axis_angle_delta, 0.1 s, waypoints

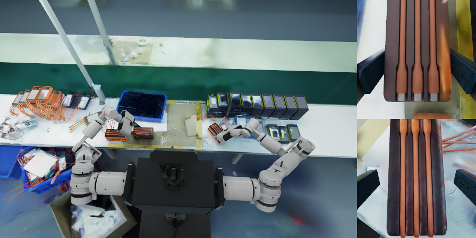R 476 -302 68, 43 28 -86, 56 -83 1, 94. L 467 295 59, -1 -49 -87, -100 1 1, 68. Camera -181 -25 1349, 51 2 -86, 4 -100 0

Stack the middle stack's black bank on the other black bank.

right position: 0.0 0.1 -1.4; rotation: -0.49 -0.40 0.77 0.1; gripper: 5.4
left position: 0.0 0.0 -0.6; rotation: 0.78 -0.62 0.09 0.5; gripper: 9.4
